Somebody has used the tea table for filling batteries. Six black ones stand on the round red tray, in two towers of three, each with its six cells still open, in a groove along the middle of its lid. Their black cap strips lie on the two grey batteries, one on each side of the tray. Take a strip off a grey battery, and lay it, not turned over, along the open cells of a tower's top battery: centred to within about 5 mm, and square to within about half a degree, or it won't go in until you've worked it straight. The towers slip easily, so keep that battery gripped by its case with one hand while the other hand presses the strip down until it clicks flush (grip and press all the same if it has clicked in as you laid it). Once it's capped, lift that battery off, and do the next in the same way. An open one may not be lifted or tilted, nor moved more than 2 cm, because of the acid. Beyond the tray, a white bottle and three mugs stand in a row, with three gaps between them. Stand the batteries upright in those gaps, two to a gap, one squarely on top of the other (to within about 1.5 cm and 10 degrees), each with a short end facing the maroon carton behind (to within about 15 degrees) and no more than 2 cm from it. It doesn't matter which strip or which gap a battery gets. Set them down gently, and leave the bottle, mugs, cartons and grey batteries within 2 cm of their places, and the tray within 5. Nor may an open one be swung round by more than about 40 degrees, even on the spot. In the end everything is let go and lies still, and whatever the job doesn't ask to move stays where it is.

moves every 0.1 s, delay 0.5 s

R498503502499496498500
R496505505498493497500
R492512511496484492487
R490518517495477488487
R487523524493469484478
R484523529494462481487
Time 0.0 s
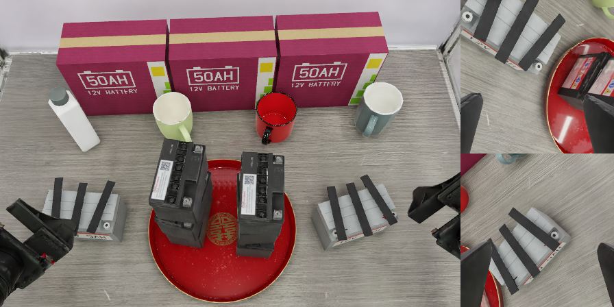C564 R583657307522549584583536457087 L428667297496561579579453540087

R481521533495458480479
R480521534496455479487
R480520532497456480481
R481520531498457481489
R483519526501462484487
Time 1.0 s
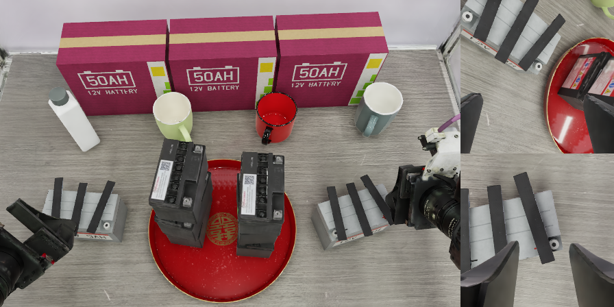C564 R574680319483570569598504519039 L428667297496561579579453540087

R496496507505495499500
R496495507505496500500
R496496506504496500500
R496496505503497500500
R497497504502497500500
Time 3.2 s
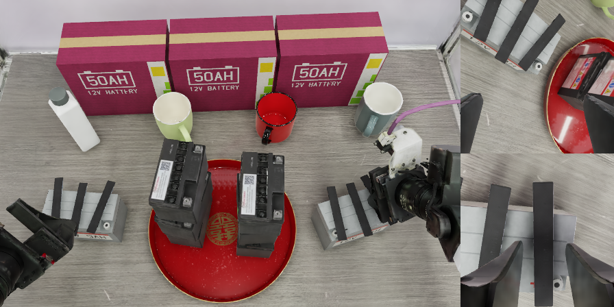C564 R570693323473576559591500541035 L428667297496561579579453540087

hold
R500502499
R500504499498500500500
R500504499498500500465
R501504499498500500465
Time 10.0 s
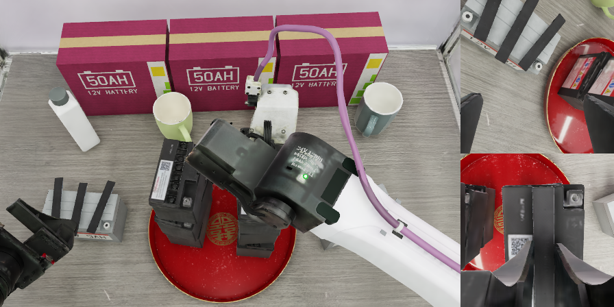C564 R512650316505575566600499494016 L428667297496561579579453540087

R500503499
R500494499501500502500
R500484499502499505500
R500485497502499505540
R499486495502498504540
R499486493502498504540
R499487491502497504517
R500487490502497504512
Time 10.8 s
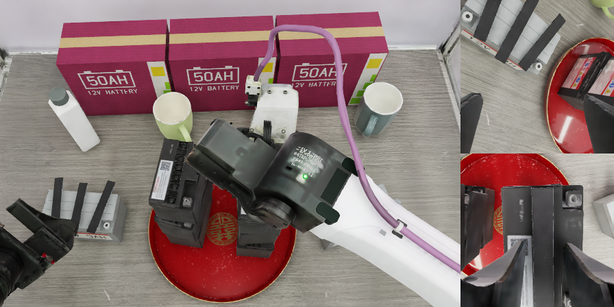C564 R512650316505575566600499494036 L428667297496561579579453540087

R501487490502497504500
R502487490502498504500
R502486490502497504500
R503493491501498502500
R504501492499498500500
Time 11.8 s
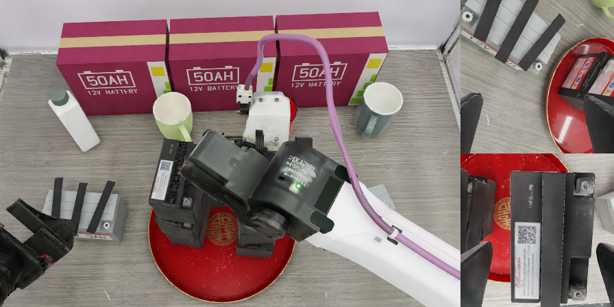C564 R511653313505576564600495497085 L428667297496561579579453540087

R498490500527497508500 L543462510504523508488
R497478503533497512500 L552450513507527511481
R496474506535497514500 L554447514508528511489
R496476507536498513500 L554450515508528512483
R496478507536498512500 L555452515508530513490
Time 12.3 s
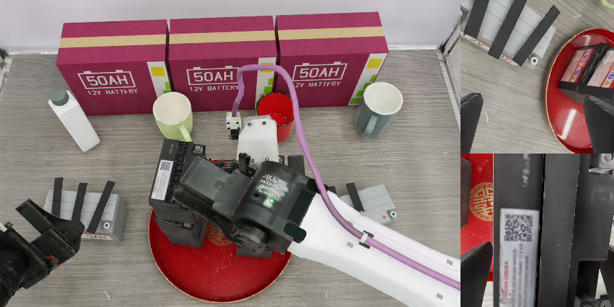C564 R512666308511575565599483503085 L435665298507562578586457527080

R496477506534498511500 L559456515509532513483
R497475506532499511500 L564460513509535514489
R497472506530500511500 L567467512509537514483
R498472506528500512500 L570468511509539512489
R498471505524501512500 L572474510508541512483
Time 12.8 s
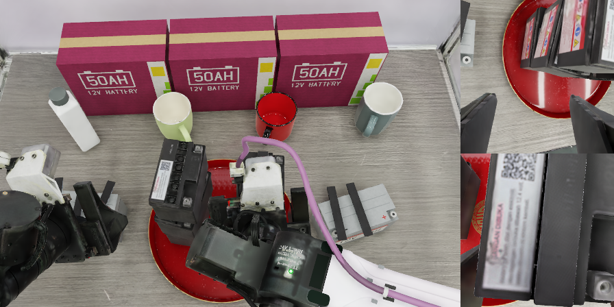C564 R512668305500554584599489507085 L457651302529562573594467491057

R498471504521501512500 L573479508507542512489
R497469503519502512500 L573487506507542512484
R498472501517501511500 L572492504506542512490
R499473500516501511500 L559500501505536510489
R500473500515501511500 L548505499505531508494
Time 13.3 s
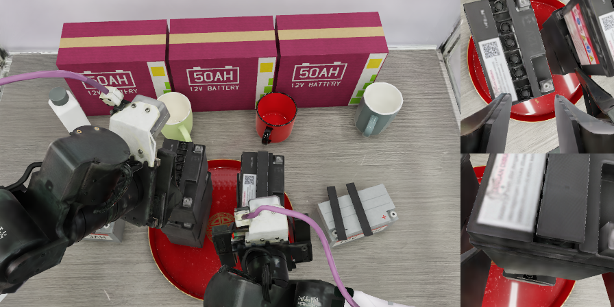C564 R512671305492529595599489511085 L484641310547565559585485449034

R500473500514501512500 L526510494503522505500
R500474500512501512500 L512508492503514502500
R500477500509501510500 L504500493502509499500
R500479500506501509500 L502497494502506498500
R500480500504501508500 L502492495502504497500
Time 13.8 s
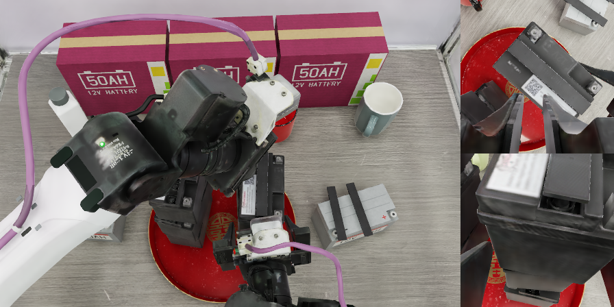C564 R511670305489513599599490512085 L512642316558572538556498417015

R500484500503501507500 L502489496502504496500
R500487499502500505500 L502489496502503496500
R500490499502500504500 L502489495502503496500
R501493499501500503468 L501490496502502497500
R501495500500500502468 L501491496502502497500
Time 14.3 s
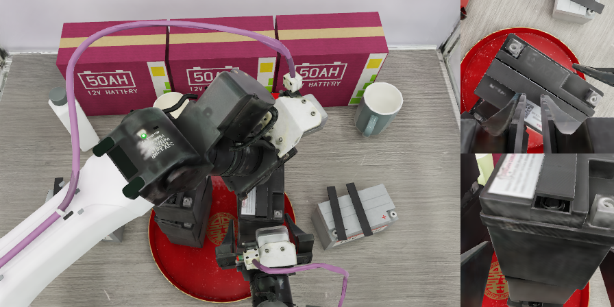C564 R511666305489503599599494511085 L514647315558575532548501412014

R501497500500500501477 L500493497
R500498500500499501479 L500496499
R500498500500499501479
R500498500500500501479 L501502501
R500504500 L500503501
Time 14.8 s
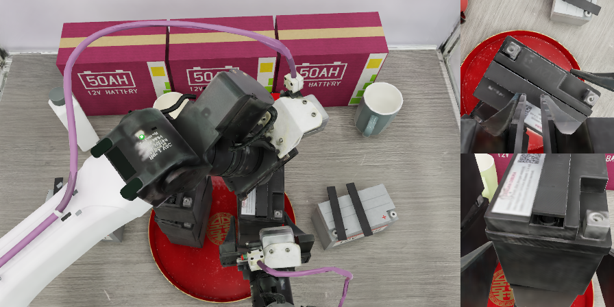C564 R511664305490501599599497510075 L515645314561573532546501411014

R500510500 L500503501
R500510500 L500503501
R500509500 L500503501
R499509501 L500502501
R499509501 L500502501
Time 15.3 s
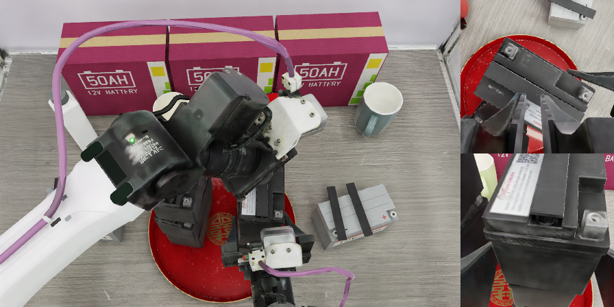C564 R511664305489501599599497511075 L515644314562571532545501411014

R499509501 L500502501
R499509501 L500502501
R499509501 L500502501
R499509501 L500502501
R499508500 L500502501
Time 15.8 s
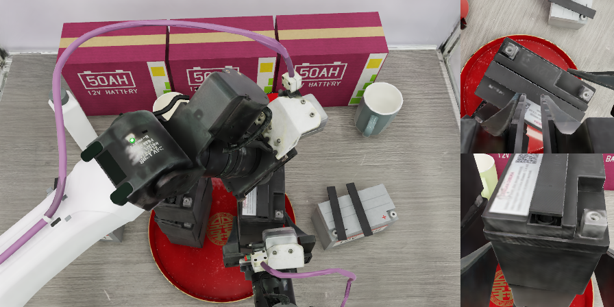C564 R511664305489500599599498511075 L515644314562571532545501411014

R499508500 L500502501
R499508500 L500502501
R499508500 L500502500
R499508500 L501502500
R499508500499498498490
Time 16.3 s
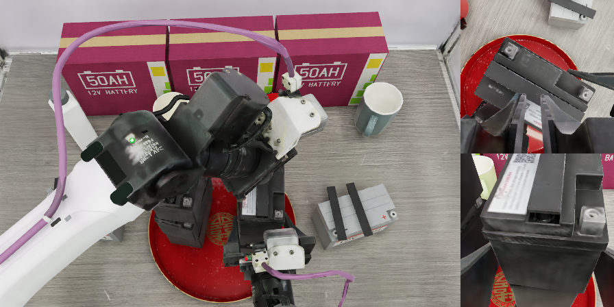C564 R511664305491499600600500509074 L515644314562571532545501411014

R499508500499498498490
R498508499499498497490
R498508499499498497490
R498508499499498497490
R499508500499498497490 L500503500499500501500
R499508500499498497490 L500506500
R499508500499498497490 L501510501498500502500
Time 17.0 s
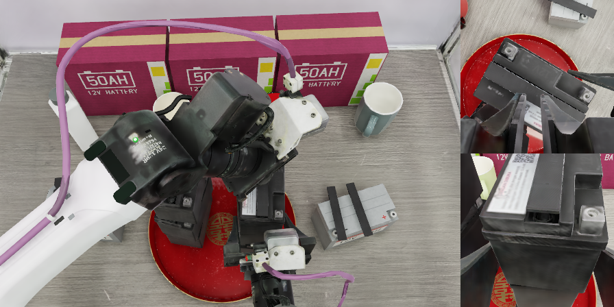C564 R511664305491499600600501509074 L515644314562572532545501411014

R498508499499498497490 L501513501498500503500
R498508499499498497490 L501515501497500504500
R498508499499498497490 L501516500497500504500
R499508500499498497490 L499515499497500504500
R499508500499498497490 L498513498498500503500
R498508500499498497490 L497511498498500503500
R498508499499498497490 L498509498
R498508499499498497490 L497510498498500503500
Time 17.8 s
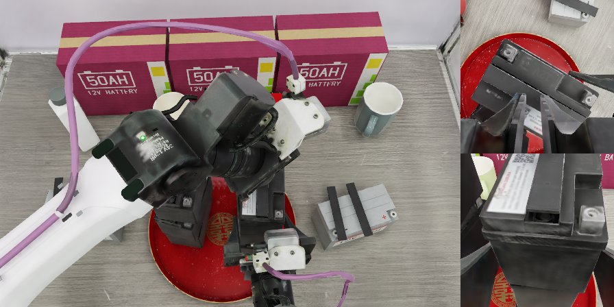C564 R511664305491499600600501509074 L516647315560574531545500411014

R498508499499498497490 L494515497496500505500
R499508500499498497490 L494515497496500505500
R499508500499498497490 L495514497496501505500
R499508500499498497490 L494515496496501505500
R498508499499498497490 L494517495496502506500
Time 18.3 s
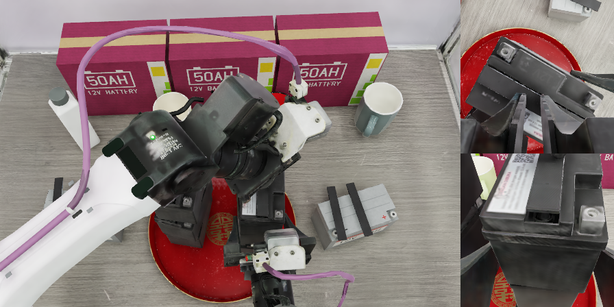C564 R511664305491499600600501509074 L515650314559575529545500411014

R500513499498498494490 L488528491493501511500
R501518499498498491490 L483540488489501516500
R504527499497498486490 L465565478481500528500
R507535498496498481490 L448589469474500540500
R510543497495499476490 L431601457467500550500
R513549497494499472490 L413615446460500561500
R515551497494499469490 L401616437456500567500
R518556496493499466490 L388621428451500574500
R518556496493499466490 L388620428451500574500
R518556496493499466490 L388620428451500574500
R518556496493499466490 L388620428451500574500
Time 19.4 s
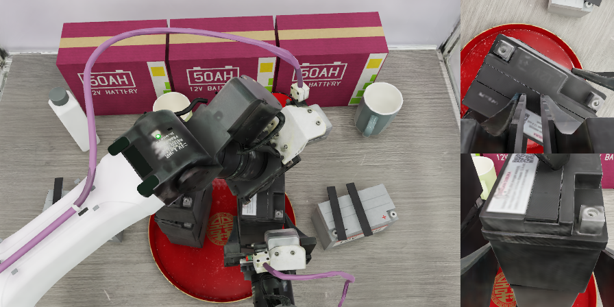C564 R511664305491499600600501509074 L515651314557577528544500410014

R518555496493499466490 L388619428451500574500
R520559496493499464490 L379623422448500579500
R522562496493499462490 L370626417444500585500
R522562496493499462490 L370626416444500585500
R522562495493499462490 L370626417444500585500
R517553496494499468490 L394615431454500571500
R512544497495499474490 L417603446463500556500
R509534498496499480490 L440581460472500542500
R505525499497499486490 L462560474481501528500
R501514499498498492490 L480530485490501514500
R498502500499498499490 L497500496499502500500
R499504499 L497507496498501502500
R498507499499498497490 L496509496498501503500
R498507499499498497490 L495510495497501504500
R498508500499498497490 L495510496497501504500
R498508500499498497490 L494510497497501504500
R498508500499498497490 L494510496497501504500
R498508499499498497490 L495510496497501504500
R498508499499498497490 L496510495497501504500
R498508499499498497490 L495510496497501504500
R498508500499498497490 L495510496497501503500
R498508500499498497490 L495509496497501503500
R498508500499498497490 L496509495497501503500
R498507499499498497490 L497508496497500503500
R498508499499498497490 L497508496497500503500
R498508500499498497490 L497508496497500503500
R498508500499498497490 L497508497497500503500
R498508500499498497490 L496508497497500503500
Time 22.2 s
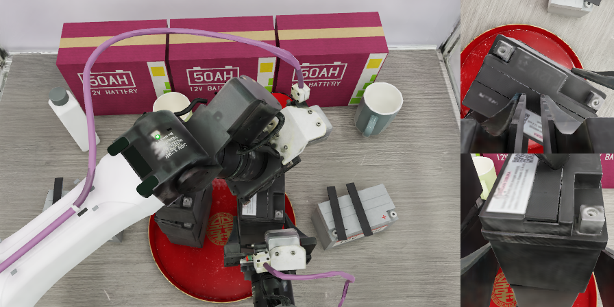C564 R511664305491499600600501509074 L515651314558577528543500410014

R498508499499498497490 L496508497497500503500
R498508499499498497490 L497508496497500503500
R498508500499498497490 L497508496497500503500
R498508500499498497490 L497508496497500503500
R498508500499498497490 L496508496497500503500
R498508499499498497490 L504488502503500496500
R498508499499498497490 L511468506508501488500
R498501500499498497490 L514453509511501483500
R498494500499498497490 L517438511515501479500
R498495500499498497514 L518436510515501478500
R498495499499498497513 L517434510515500478500
R498495500499498497512 L506436510515497479500
R498492500 L495438510514495480500
R498490500 L472440510513488482500
R498487500 L452447512511482484500
R499485503497501501500 L433455516510475486505
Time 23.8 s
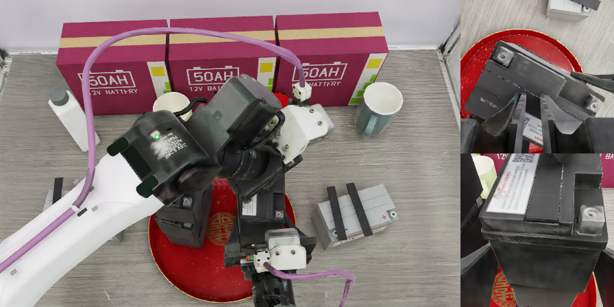C564 R511665305490501600600500510084 L517650315560575528542500409014

R499485506492503502500 L423460519510470488505
R500487511484505501500 L419469519510468489507
R504496515477507499500 L418477518509467490500
R506506515471506496500 L419489517508467491505
R506512513467506495500 L421496518508467492500
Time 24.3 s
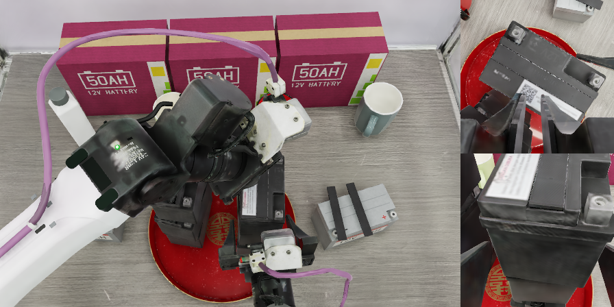C564 R511665304489502599599497511085 L504645314560571537551501414014

R507516511464506495500 L424504518508467493505
R507518508464506496500 L427508519510468493500
R507518502470505497500 L431513521511469494505
R507517499476504497500 L434515523513469494500
R506516496484502496500 L436515525515470495505
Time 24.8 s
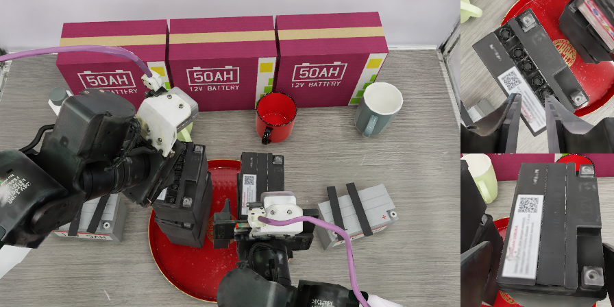C564 R510656311496521598600503503086 L471648316543571556578502438023

R506512497491501496500 L436516528516471496500
R505508499496501497500 L437515529516472497505
R503503502 L439514531517473499500
R502501503 L450510531518479500500
R502501504 L460507531519484501500
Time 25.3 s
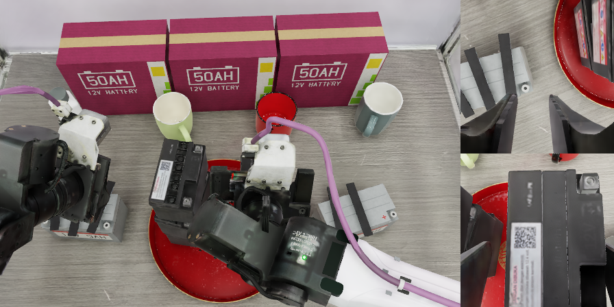C564 R511659313502554584600501497086 L439669314515577562597501475030

R501500504 L474498531519490501500
R501499504 L484491532520495502500
R501498503501501500468 L491481531519498502500
R501497502501501500468 L494475529518499502500
R501497502501501500476 L493471528517498502500
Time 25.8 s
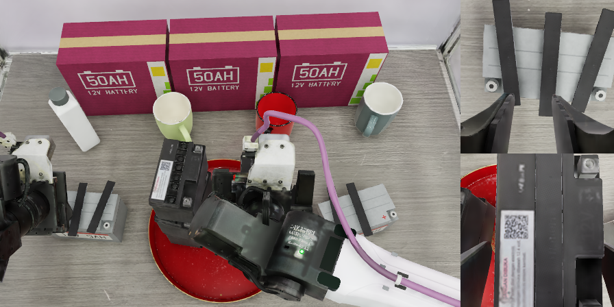C564 R511660312503556583600500497086 L420686314497579561600500505033

R499497502501501500483 L493471526516498502500
R500497502501500500483 L493472524515498502500
R500497501501500501483 L494473523515498502500
R500498501 L494474522514498502500
R500498501 L495476519512498501500
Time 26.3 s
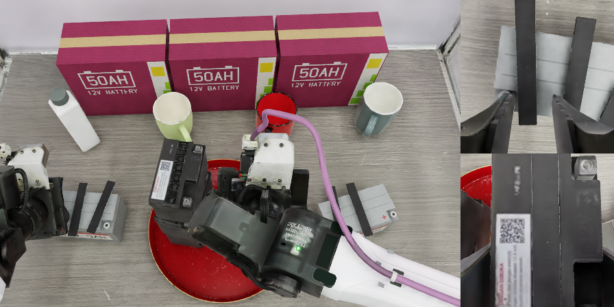C564 R512661313504557582600498496071 L417691316495577564600500508033

R499489504504501503490 L496479515510499501500
R499481506507502504490 L497483511508499501500
R499472508508503506490 L499487508505499501500
R499464509510503507490 L500493504
R499460508509503506490 L500498501
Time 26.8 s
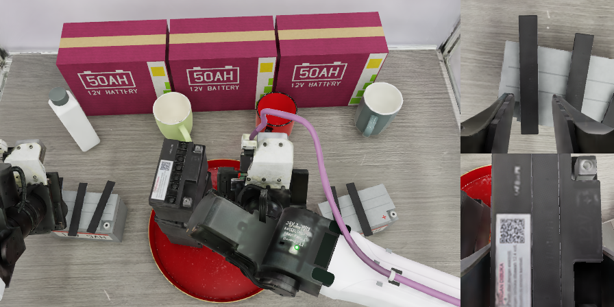C564 R512661313505557582600498496071 L416689319494572569600501508033

R499457507508503506490 L501502499
R499457506507502505490 L501504498
R499457506507502505490 L501503498
R500460505507502505490 L500503498
R500463505507502505490 L501503498
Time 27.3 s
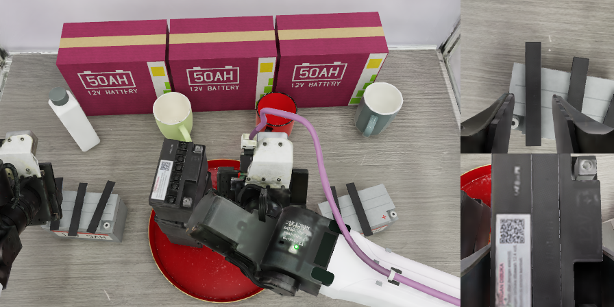C564 R512661313505557582600498496071 L415684322493567574600501509033

R500465507509502506490 L501503498
R500465509511502507490 L501503498
R500465510512503507490 L501503498
R500465510512503507490 L501503498
R500465510512503507490 L501502499
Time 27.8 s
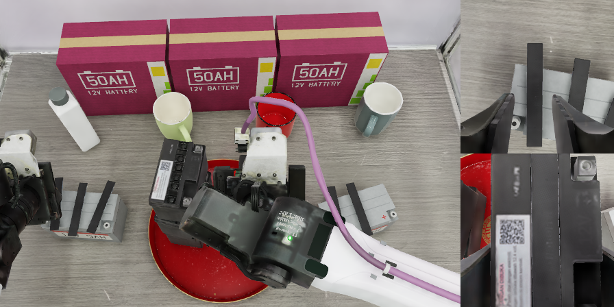C564 R512659311507563577600492498071 L415684322492567574600501510033

R500465510512503507490
R500466510512503507490
R499469510512503507490
R501474509511503506490
R503479508510503504490
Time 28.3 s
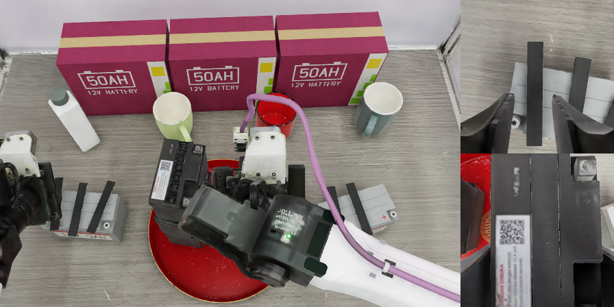C564 R512659311507564577600492498071 L415684322492567573599501510033

R504481507509503503490
R504484507508503502490
R504488506507502501490
R502493505505502500490
R500497504503501500490
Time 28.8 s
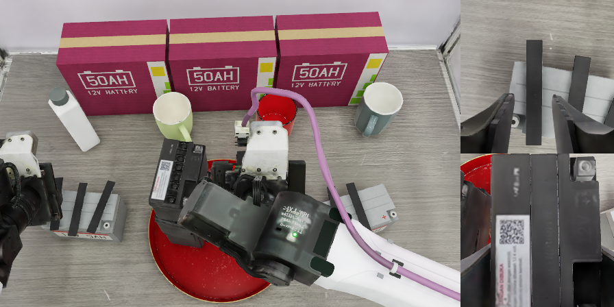C564 R510655311504562578600496498071 L415685322492568573600501510033

R500500503
R501501503
R501501502
R501501502
R501501502
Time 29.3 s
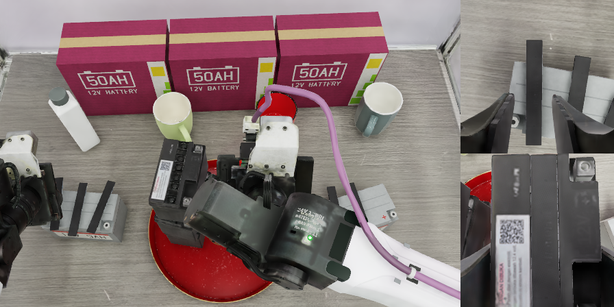C564 R512651313503558582600500496071 L415685322492568573600501510033

R501501502
R501501502
R501501501
R501501501
R501501501
R502501502 L500506501497500499500
R502501502 L499513502494500499500
R501501502 L499518502492500499500
L499521500491500499500
R501501501 L499518500492499499500
R501501502 L499515500494500500500
R502501502 L499513500494500500500
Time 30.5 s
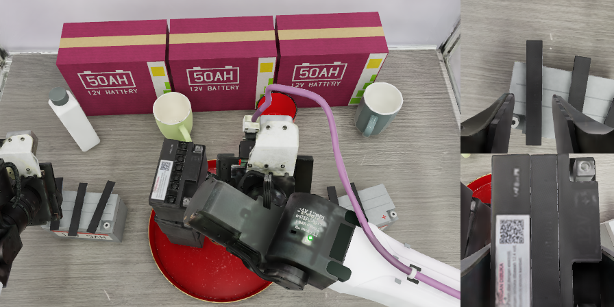C564 R511651313503557582600500496071 L415685322492569572600501510033

R501501502 L499512500495500500500
L499508500497500500500
L500505499
R501501501 L500505498
R501501501 L500505498
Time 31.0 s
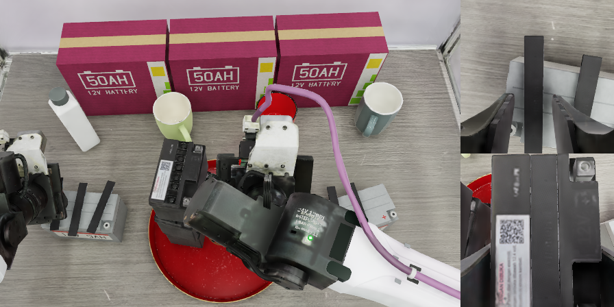C564 R511651313503557582600500496071 L415692322493576564600501510033

R501501501 L500505498498500500467
R502500502 L500505498498500500467
R502500502 L500505497498500500478
R502499501 L499505497498500500486
R502499501 L499505497498500500486
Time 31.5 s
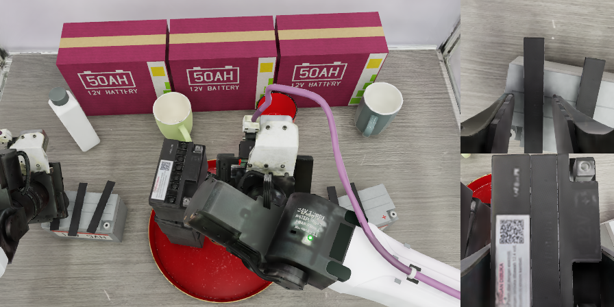C564 R511651313503557582600500496071 L415693323493577563600500510033

R502499501 L500505497498500500486
R501496509503498503490 L500496497
R498492516504495506490 L500487497
R503487530506489510490 L507469496
R511478542508484515490 L514451496500501500490
R527474551510483515490 L531439497502503499490
R535470557514483512490 L543436493502504498490
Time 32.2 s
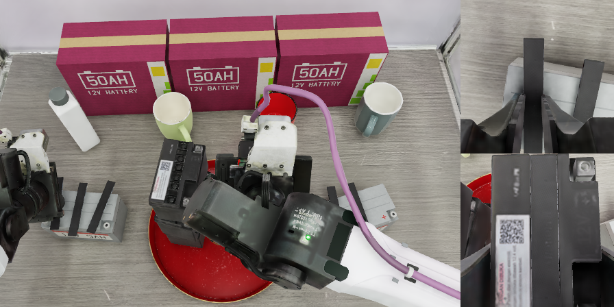C564 R511651313503557582600499497071 L415693323494577563600500510015

R531473561516483509490 L554439488501504498490
R521478565517481509490 L558442485500504497490
R509483567517478509490 L558444484499502498490
R501484570518476510490 L557447485498501498490
R494485574519477513490 L556450486498500499490
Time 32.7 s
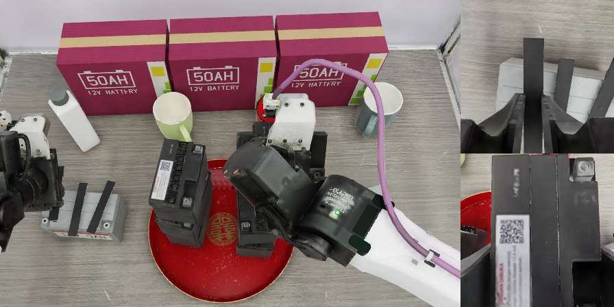C564 R527655331502554584600499499071 L426675325498577564600501503015

R490487578521478515490 L555451487498500499490
R488492573521481516490 L552453487499499499490
R489494567523484515490 L551456489499499500490
R483494555523485515490 L543468489499498500490
R478493548524485514490 L536478491499498501490
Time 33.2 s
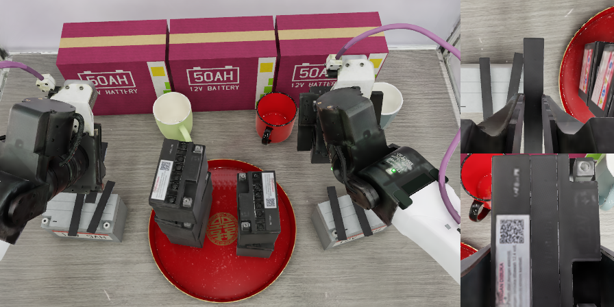C564 R546662350505553585600494499071 L451655324508575566599498490015

R472500536520484514490 L521499492499497501490
R469506527516483513490 L511512494500497501490
R472502521514485511490 L501518496500496501490
R478498519513488509490 L497519499501497500490
R478482522515489510490 L496506500504497498490
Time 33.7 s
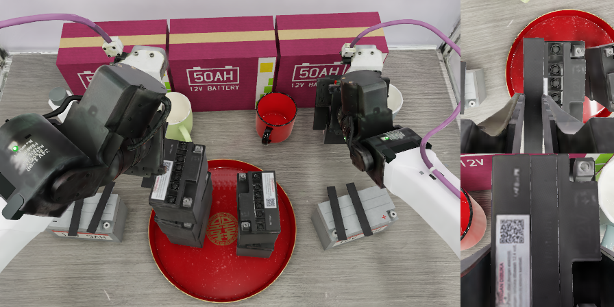C564 R556682366507555583600495495071 L477639322514574565598496483015

R476467526518489511490 L497496501505498496490
R475457529520489512490 L497488501506498496490
R475454530521489512490 L497487501505498496490
R475455528521488512490 L496489500504498497490
R475457527520488512490 L496490499504498497490
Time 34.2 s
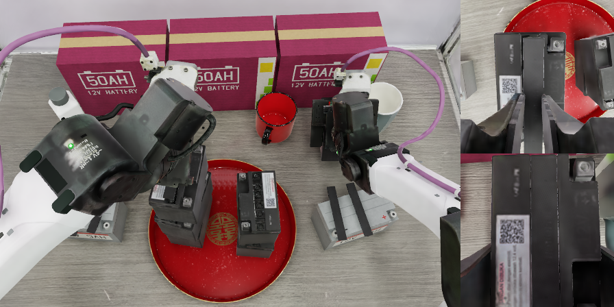C564 R557700364508561579600492496071 L480648320510578561599500483015

R475459525519488512490 L496491499504498497490
R476461523517488511490 L497494499503499498490
R476465519515489510490 L498499500
R476468516513489509490 L500503501
R478470515512491509490 L501505501
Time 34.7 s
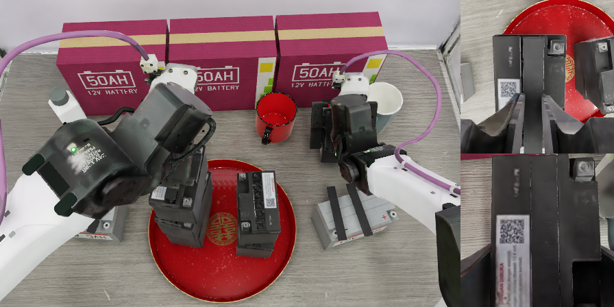C564 R557699366508559580600493495071 L480647321511576564599499484015

R480470515512492508490 L501504501
R484470515512494507490 L501503501
R487473515512496506490 L501503501
R490476515511497505490 L501503501
R493480514510499504490 L501503501
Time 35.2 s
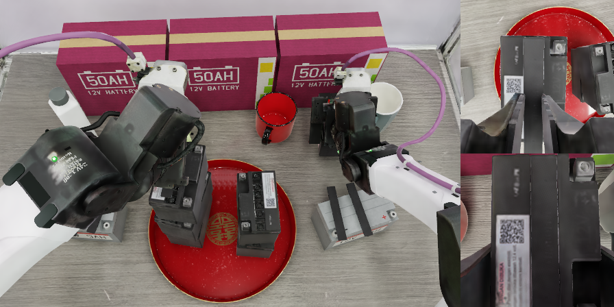C564 R554697368502556583600497500071 L479644320512574566599497485015

R494482515510500503490 L501503500
R496482515510500503490 L501502500
R496482515510500503490
R496482515510501503490
R496482515510501503490
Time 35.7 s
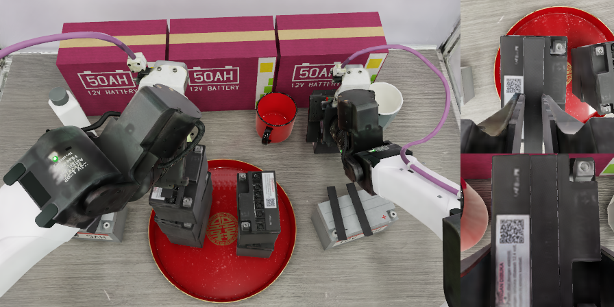C564 R552694368496555584600501505071 L479644320512574566599497485015

R496482515510501503490
R497482515510501503490
R497482515510501503490
R497482515510501503490
R497482515510500502490
R500500500500500500490 L500500500
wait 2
R499497502
R498493506504500501490
R498491508505500501490
R498491508506500501490
R498490508506500501490
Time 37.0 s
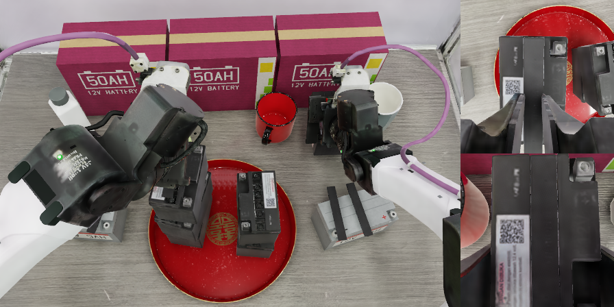C564 R552696366496558581600500505071 L479645321512574566599497485015

R497485522510500503490
R495479535514501504490
R495481541514501504490
R494485544513500504490
R496491535511500504490
R499496524509500503490
R500497516507500502490 L500502501
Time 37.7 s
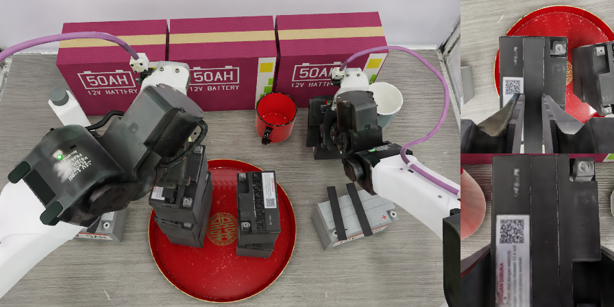C564 R552696366496558581600500505071 L479645321512574566599497485015

R500497514507500502490 L501503502499501501490
R499500515506500502490 L501503501
R499504515506500502490 L501503501
R499508515505500502490 L500505501499501502490
R499507516505500502490 L500508500499501502490
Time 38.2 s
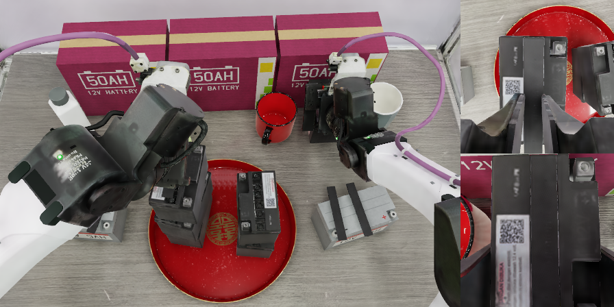C564 R550693374495554584600502504071 L479645321512574566599497485015

R499503516506500502490 L500512500498501504490
R498500517507500502490 L499517500497501505490
R499502514505500502490 L500517501497501505490
R499505511503500501490 L499517501497501505490
R500509508501500501490 L500511501498501503490
